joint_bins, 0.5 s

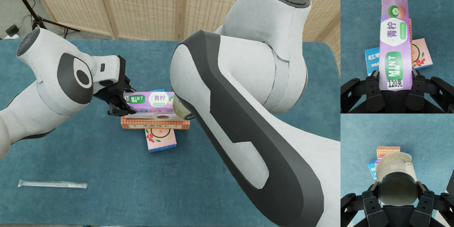R joints 6 -6 6 -126 18 123 46, 502 -85 303, 0 26 -97, -100 -3 -1, 61. L joints 8 12 -18 -127 -40 137 65, 539 86 168, 1 -50 -87, -100 -4 1, 48. Camera 240 -29 852, 36 0 -93, 2 -100 1

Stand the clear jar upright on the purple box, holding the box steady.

138 152 138 157 122 129 151 62 128 128 128 128 128 128 128 22
